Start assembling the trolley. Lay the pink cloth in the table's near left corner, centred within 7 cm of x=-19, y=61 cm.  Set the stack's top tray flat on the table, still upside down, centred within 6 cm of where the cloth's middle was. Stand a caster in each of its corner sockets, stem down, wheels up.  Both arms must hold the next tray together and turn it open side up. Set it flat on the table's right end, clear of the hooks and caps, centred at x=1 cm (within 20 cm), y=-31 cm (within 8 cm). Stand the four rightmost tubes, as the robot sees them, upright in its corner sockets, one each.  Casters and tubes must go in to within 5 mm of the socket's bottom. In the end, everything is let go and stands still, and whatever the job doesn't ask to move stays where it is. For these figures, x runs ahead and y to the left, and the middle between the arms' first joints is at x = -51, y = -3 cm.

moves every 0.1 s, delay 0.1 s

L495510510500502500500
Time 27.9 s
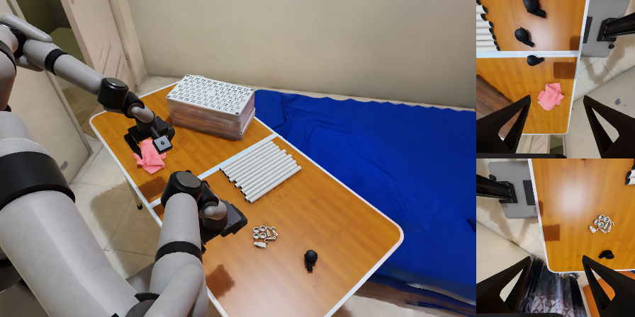C547 R487675340500600499581501559089e477588265 L433674417498600502421500438089e359586427

L490521519499504500500
L486523523500503500500
L485525523500503500500
L488524522500504499500
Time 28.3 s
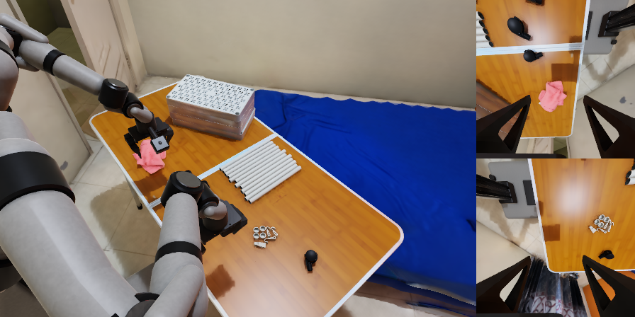C547 R487675340500600499581501559089e477588265 L430680423499600500418499443089e356586426

L488523520500504500500e498500499
L492513514e501498499
L495510509
L501508509500503498500
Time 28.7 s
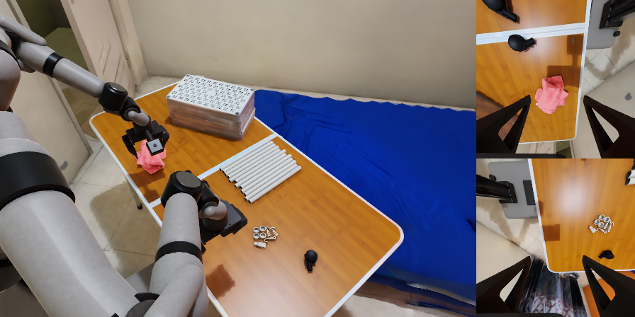C547 R487675340500600499581501559089e477588265 L425688430497600500416498446089e355586426

L498510510500503499500
L498508511
L497508507
L498507506500501499500
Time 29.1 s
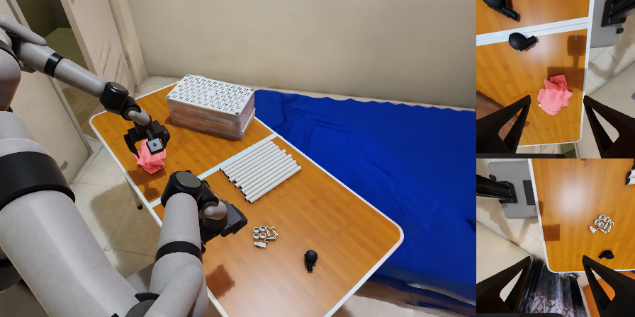C547 R487675340500600499581501559089e477588265 L424690432499600499414499449089e355586426

L499505506
L499505506
L499505506501501499500
L499506505
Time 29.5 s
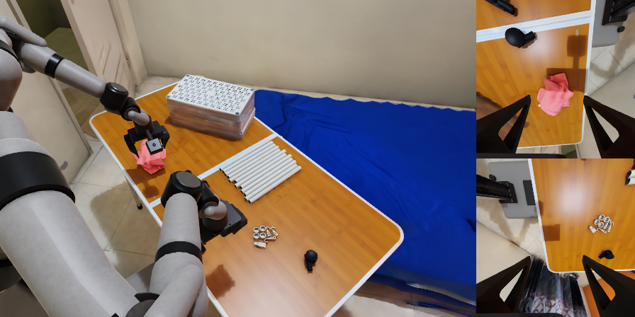C547 R487675340500600499581501559089e477588265 L424692434499600499414499450089e355587426

L499504505
L500502504
L502501502
L502501502
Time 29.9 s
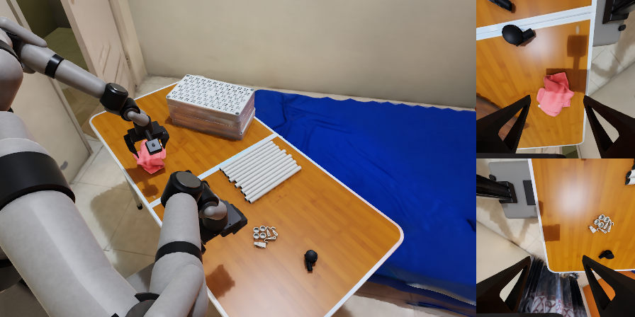C547 R487675340500600499581501559089e477588265 L423693435500600499413499450089e355587426

L501501502
hold
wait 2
L500515501500502500500
L499530502500503500500
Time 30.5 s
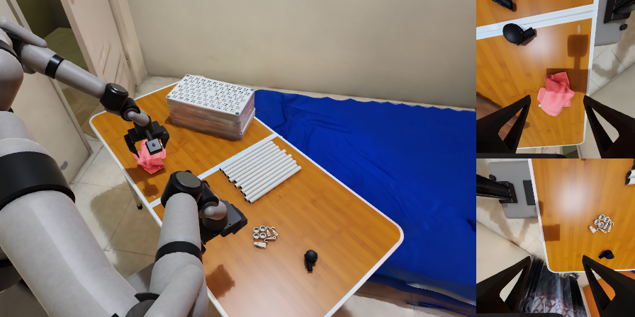C547 R487675340500600499581501559089e477588265 L423694437501600500413501451089e355589426

L496537498499503501500
L498523494
L501517497
L501517499
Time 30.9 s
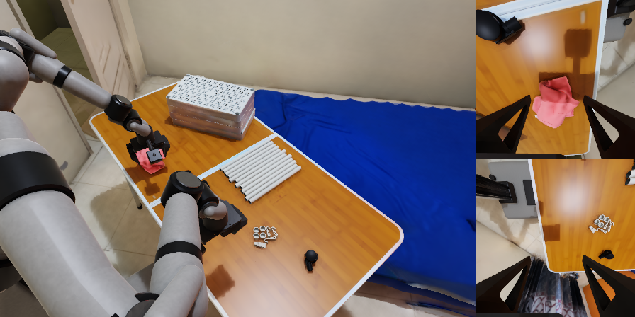C547 R487675340500600499581501559089e477588265 L422705436499600499412499453089e358595428

L501517501
L499516496
L500513497
L502509499
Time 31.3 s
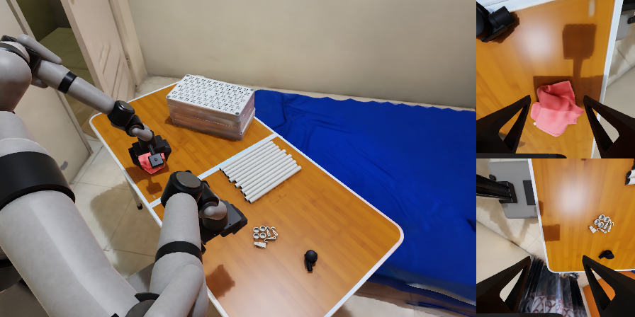C547 R487675340500600499581501559089e477588265 L422711437499600500412499453089e359598428

L502507499
L501507498
L501506499
L501506499
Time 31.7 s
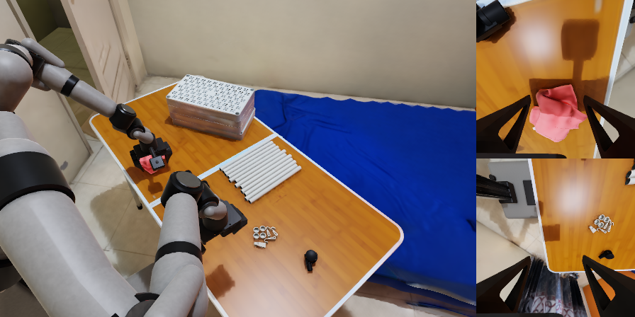C547 R487675340500600499581501559089e477588265 L422714437499600500412499453089e360601428

L501506499
L501504499
L501502499
hold
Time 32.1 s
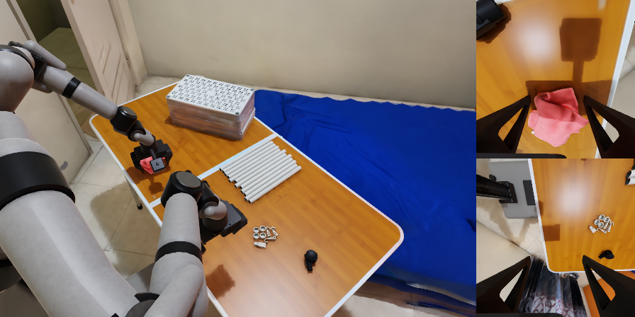C547 R487675340500600499581501559089e477588265 L422716437499600499412499453089e361602428

L501500499500501499460
L500500499500501500460
L500501499500500500460
L497502498500500501460
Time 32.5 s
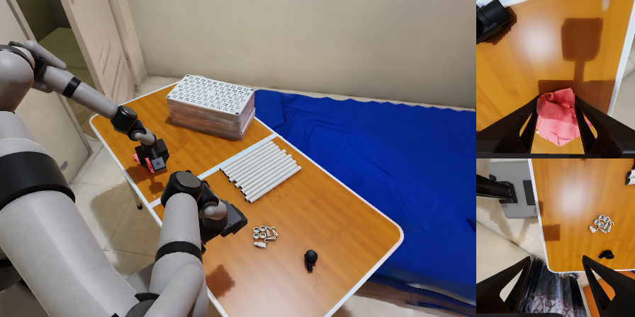C547 R487675340500600499581501559089e477588265 L424715437501600500411501454048e361602428

L496502497499500501460
L495504496499500501469
L490508493499500502479
L489508492498500503486
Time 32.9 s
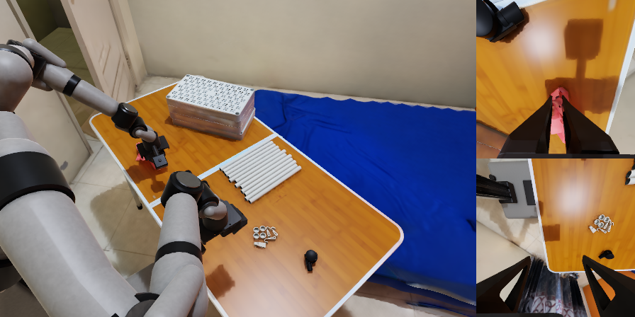C547 R487675340500600499581501559089e477588265 L425713439503600502411503454015e361601428

L490508492498500503486
L490508492498500502486
L490508492
L490508492498500502490
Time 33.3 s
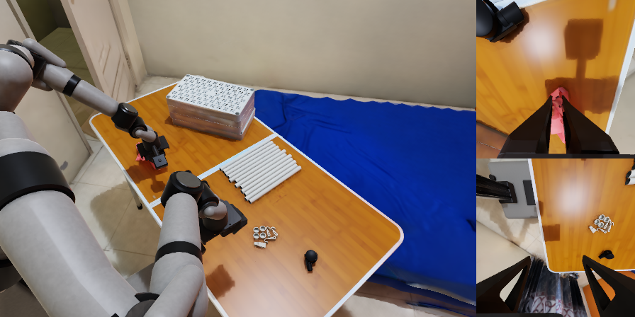C547 R487675340500600499581501559089e477588265 L425713439503600502411503454015e361601428

L490508492498500503490
L490508492498500503490
L490508493
L490508492
L490508492
L490508492
L490508492
L490508492
L490508492
L490508492
L490508492
L491503492
L490497492
L491488492
L493480496
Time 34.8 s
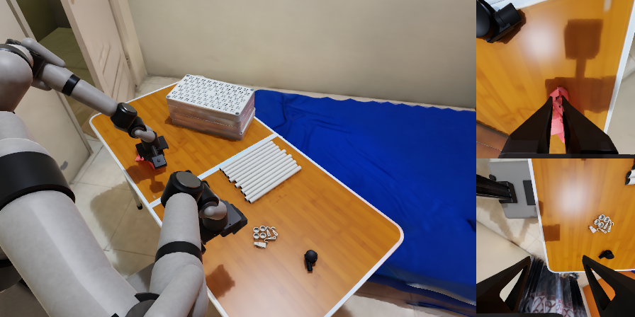C547 R487675340500600499581501559089e477588265 L424712438501600501411502454014e360600428

L497485499
L501491504
L499498501
hold
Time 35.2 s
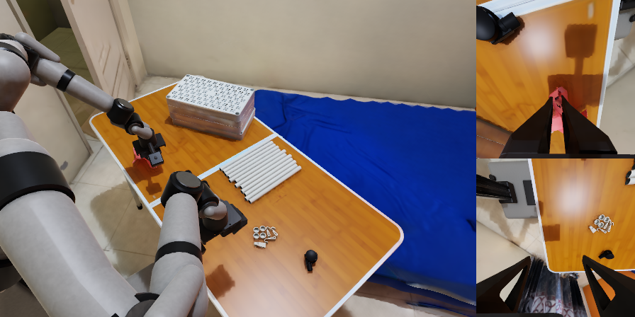C547 R487675340500600499581501559089e477588265 L423708437501600500411501455013e359597428

hold
hold
hold
hold
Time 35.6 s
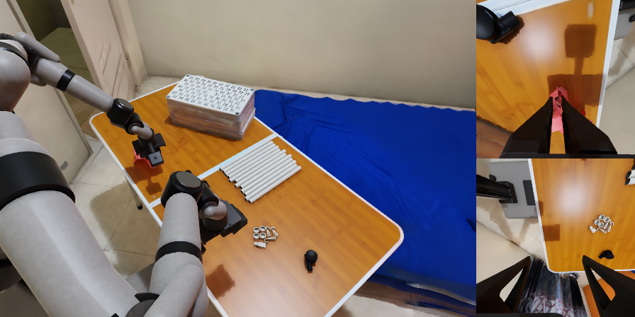C547 R487675340500600499581501559089e477588265 L422708437500600500411500454013e359597428

hold
hold
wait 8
L490481501500502500490
L480462502500505500490
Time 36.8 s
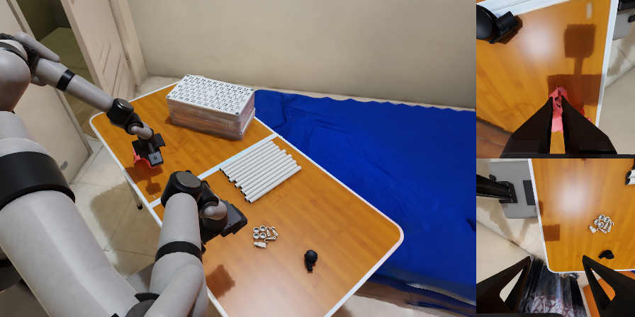C547 R487675340500600499581501559089e477588265 L421708436500600500411500455012e358595427

L475468517501508499490
L476485532502509499490
L474496535502509500490
L481499524502506500490
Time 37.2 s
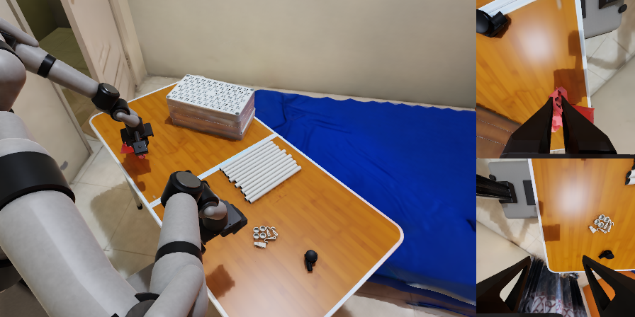C547 R487675340500600499581501559089e477588265 L412698441500600498406499465012e351585424

L485497525502506499490
L483498527501509498490
L477499533501510498490
L481499526502506499490
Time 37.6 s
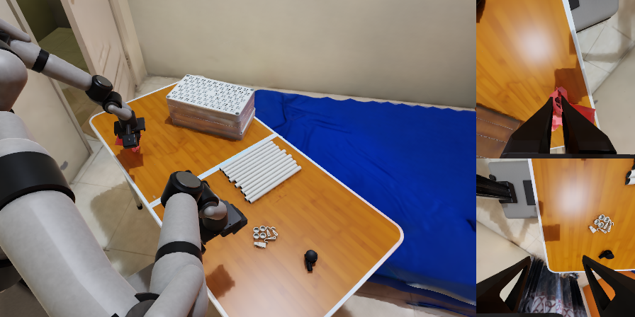C547 R487675340500600499581501559089e477588265 L404698450500600498403499476012e349583423

L483499523501507499490
L483499524500510499490
L477499533502510499490
L483499524502506499490
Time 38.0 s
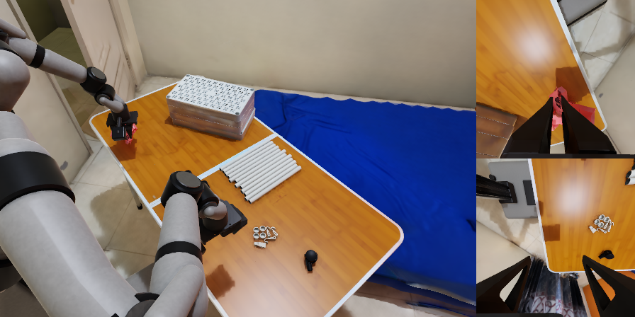C547 R487675340500600499581501559089e477588265 L396698460500600499401499487012e349583423

L484500520500507499490
L482500524500510499490
L477499532501509499490
L484500520500507499490
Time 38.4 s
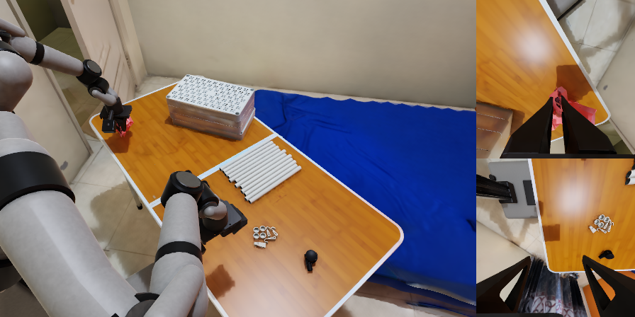C547 R487675340500600499581501559089e477588265 L387697470499600500400499498012e350585425

L486501519500507499490
L485502521499510498490
L478501529500510499490
L482501519500506500490
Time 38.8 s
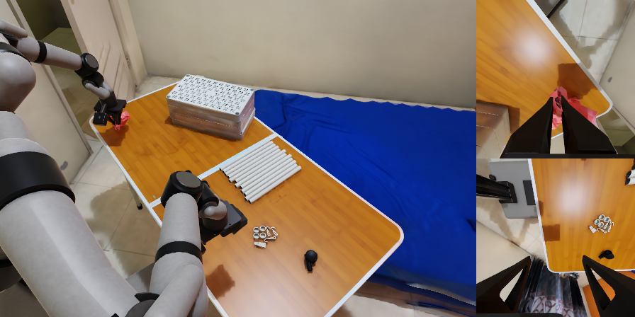C547 R487675340500600499581501559089e477588265 L380697479500600501401500511012e352589427

L486506516499506499490
L486510519498509498490
L481511524500508499490
L486519513499505500490
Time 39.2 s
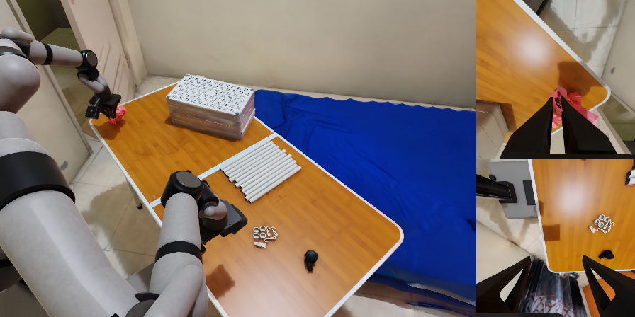C547 R487675340500600499581501559089e477588265 L372698489500600502402500521012e355597429

L496524504498503499490
L503525500497502498490
L502517498
L501513499
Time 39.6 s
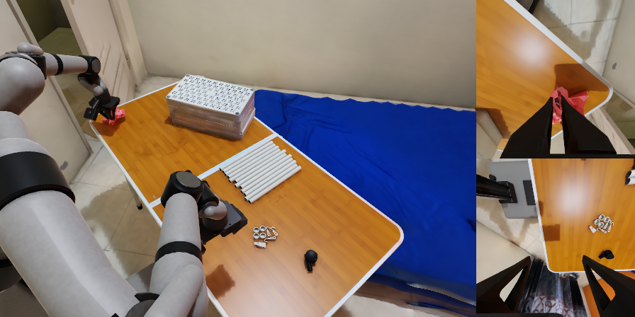C547 R487675340500600499581501559089e477588265 L369705494500600502403499526012e360607430

L501512499
L502512498
L502512495
L501511495
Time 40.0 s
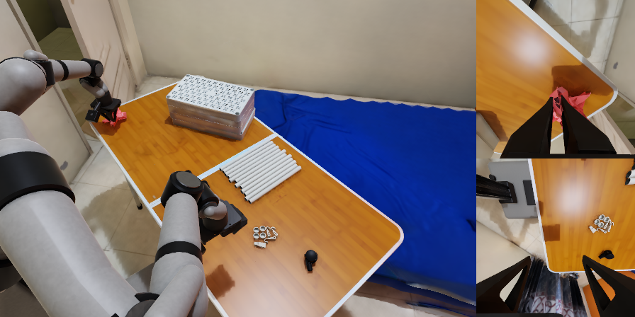C547 R487675340500600499581501559089e477588265 L369708495500600502403500526012e363612430

L500512494e499514498
L501512493e498515497
L499514492
L500514491
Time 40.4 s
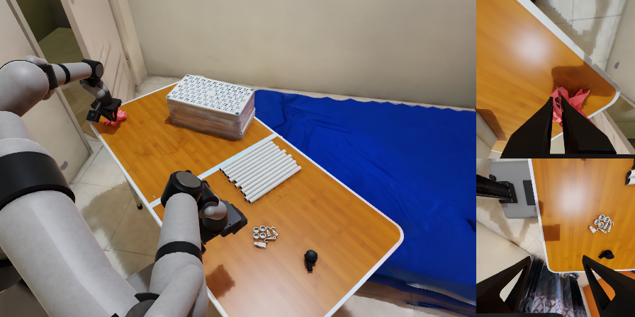C547 R487675340500600499581501559089e477588265 L368709497500600504403499526012e363616430

L503513490497500499490
L501511489497499500490
L501511488497499500490
L499510489497500500490
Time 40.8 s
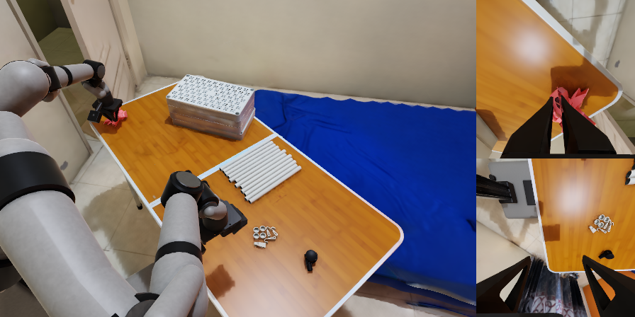C547 R487675340500600499581501559089e477588265 L369710497501600504403500525012e364617430

L497510490497501501490
L498510490497500501490
L500510489497500500490
L501510489497500500490
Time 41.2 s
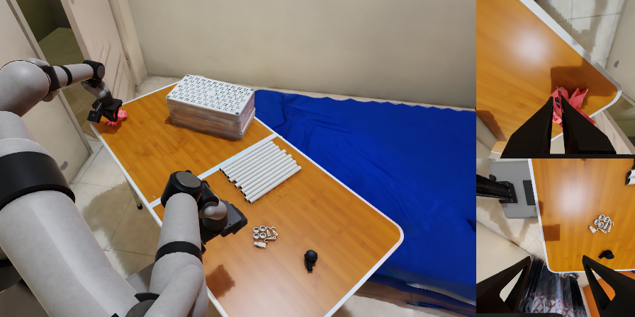C547 R487675340500600499581501559089e477588265 L369710497501600504403500525012e364617430

L498510490497500501490
L498510490497500501490
L501510490497500500490
L501510490497500500490
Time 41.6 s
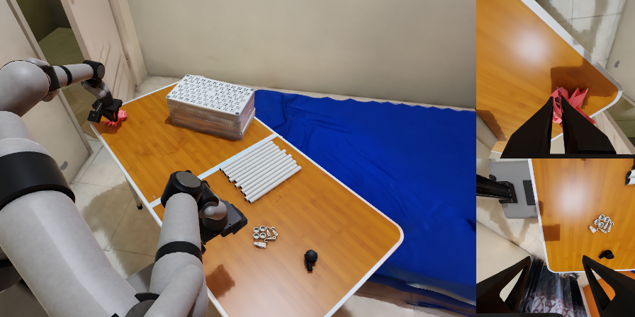C547 R487675340500600499581501559089e477588265 L369710497501600504403500525012e364617430

L500510490497500500490
L500510489497500500490
L500510489497500500490
L499509490497500500490
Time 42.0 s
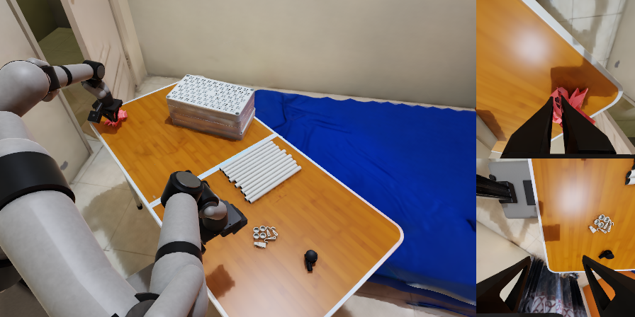C547 R487675340500600499581501559089e477588265 L369710497501600504403500525012e364617430

L497510490497500501490
L499510490497500500490
R515502502500504500495 L500509490497500500530
R530504505500508499495 L500509490497500500530
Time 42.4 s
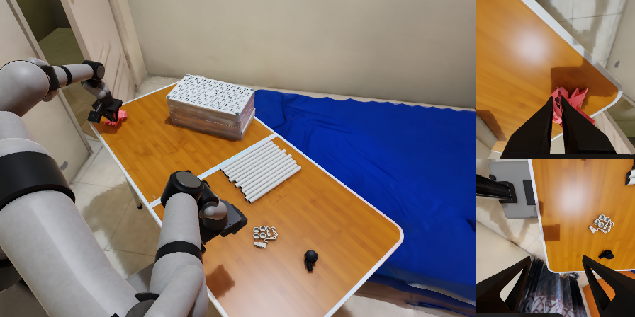C547 R488675340500600499581500558088e477588265 L369710497501600504403500525014e364617430

R538504507501510499500 L500509490497500500525
R519505505500506501500 L500505494498500500506
R520507503500506501494 L499502497e496506498
R527509505500507501494e507507512 L499501498e495507498
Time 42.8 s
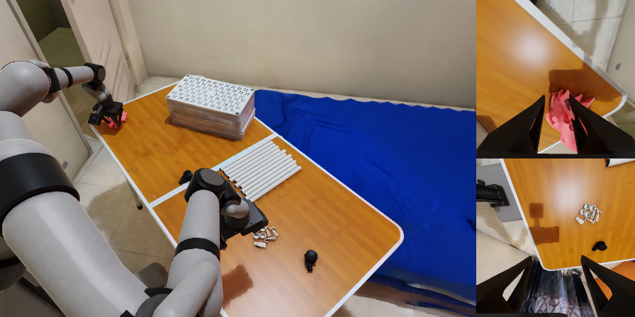C547 R501676342503600500587498549083e479590268 L370712495501600502403501525040e364618430

R536510506500509500500e508509514 L497501499
R522506507501506500500 L498499501
R521506510502505500495 L498492501
R526512507501507500495 L499484501
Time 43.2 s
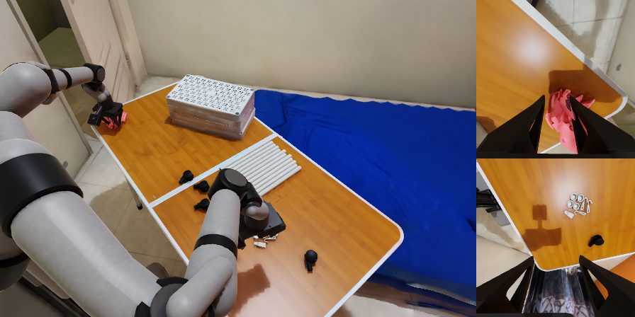C547 R513679343503600500592497539076e482595272 L369712494501600500403501525040e361618429

R533516505500509500500 L498478503
R520511506500506500500 L498480506
R520512507501505500494 L500480507
R525515508501506500494 L503477507e489486500
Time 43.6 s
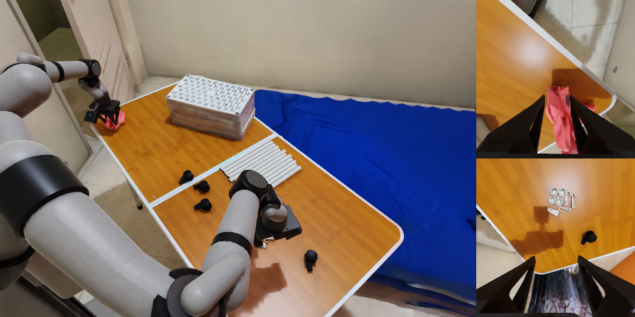C547 R524684345504600500596497529071e484600277 L368707492500600499403500524040e357612430

R533518505500508500500 L504474507
R519513506500505501500 L502478508
R518514508501504500495 L500486507
R524518508501506500495 L504493504
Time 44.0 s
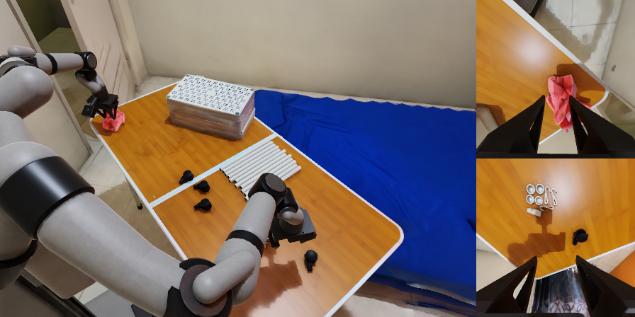C547 R534689346504600500598496521066e486605283 L367702493500600500403500524040e354608430

R529521505500508500500 L505495504
R517516506500505500500 L506494505
R512513509501503500495 L506494505
R513512508501503500495 L507494504
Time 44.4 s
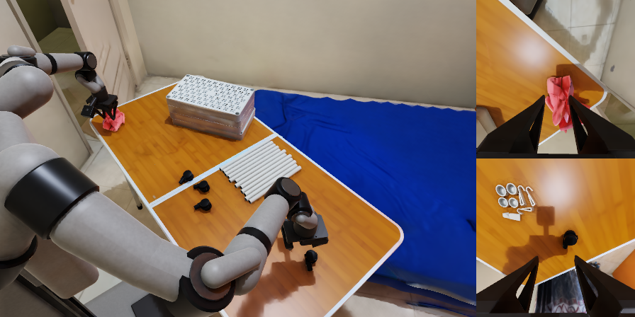C547 R544696347505600500599495512061e487611290 L367702493500600499403500524040e354608430

R515512504500503500500 L505495504
R509511504500502501500 L502496504
R506508505501502501500 L500497503
R506506504
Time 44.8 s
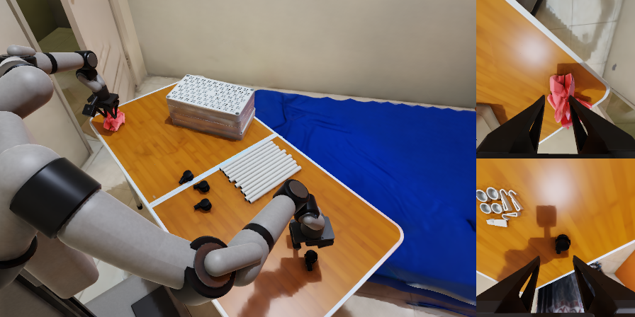C547 R549700349506600500600494507057e487614296 L369701493501600500403501525040e354608430

R505505502500501500500
R503505502
R503504503500501500500
R504504502
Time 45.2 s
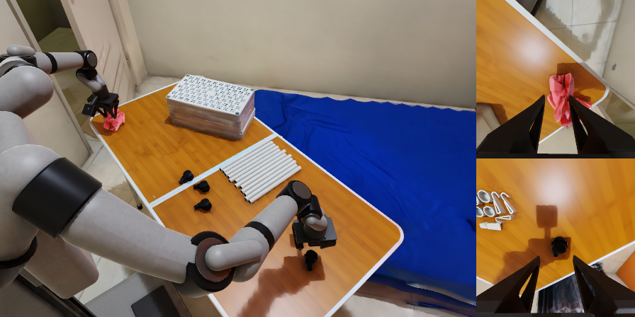C547 R551702349506600500600494506057e487616299 L369701494501600500403501525040e354608430

R504504502
R503504501500501500500
R500503501
R500501501
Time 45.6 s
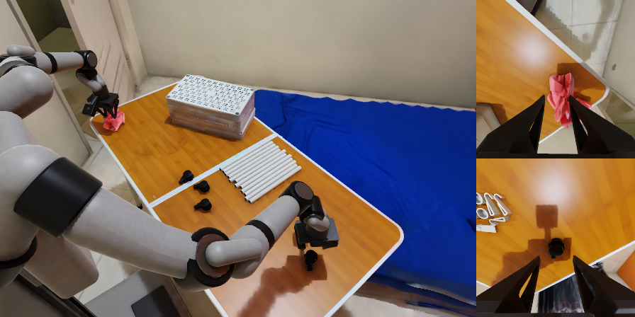C547 R553703350506600500600494504057e486617301 L369701494501600500403501525040e354608430

hold
hold
hold
hold
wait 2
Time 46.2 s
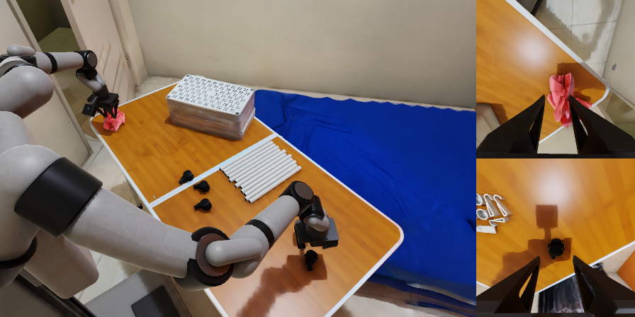C547 R553703350506600500600494504057e486617302 L369701494501600500403501525040e354608430

hold
R500510499500499501493
R501518498500498501493
R498521497
R497519499
R500513502501498500500
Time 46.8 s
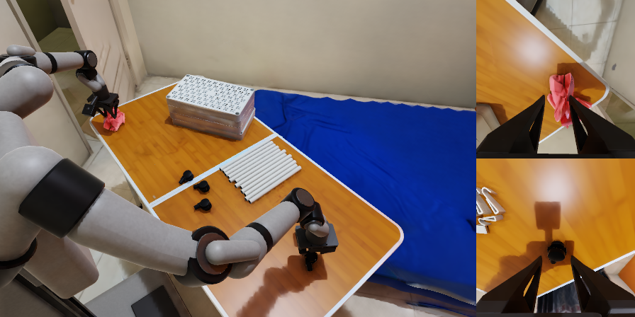C547 R553709348504600500600496505049e486619304 L369701494501600500403501525040e354608430

R502510502
R502507501
R501506501
R501505502
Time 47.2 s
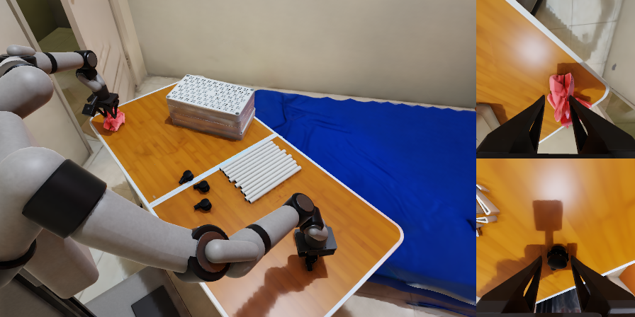C547 R553712348504600500600496507049e485621306 L369701494501600500403501525040e354608430

R501506502
R501506501
R501506501
R502504501
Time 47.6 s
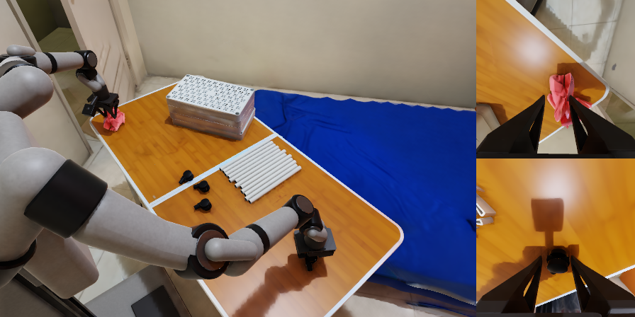C547 R553714349504600500600496507049e485622307 L369701494501600500403501525040e354608430

R501503501
hold
R501500501500500498460
R502500501500500499460
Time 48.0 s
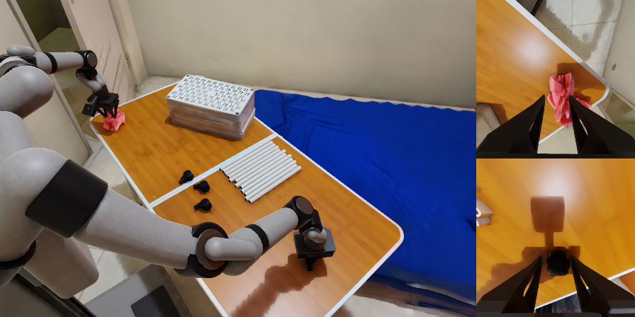C547 R553715349504600501600496507043e484623308 L369701494501600500403501525040e354608430

R501500501500500499464
R501500500500500499464
R500500500500500500464
hold
